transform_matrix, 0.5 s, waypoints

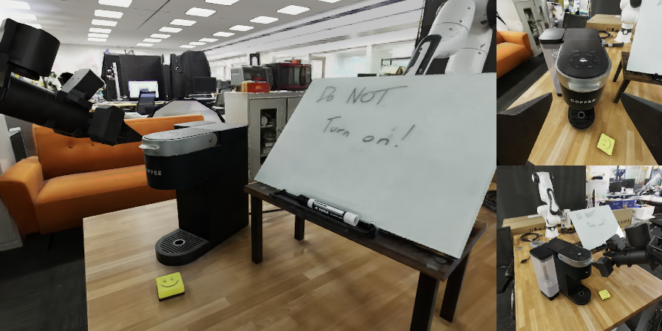R 436 88 325, 88 17 -44, 19 -98 0, 86. Camera 248 -476 416, 65 71 -28, 73 -68 -1
matrix: 0.435 0.189 0.881 0.436 0.082 -0.982 0.170 0.088 0.897 -0.002 -0.442 0.325; gripper: 0.086

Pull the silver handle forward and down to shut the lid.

matrix: 0.430 0.191 0.882 0.436 0.082 -0.982 0.172 0.088 0.899 -0.002 -0.438 0.326; gripper: 0.085
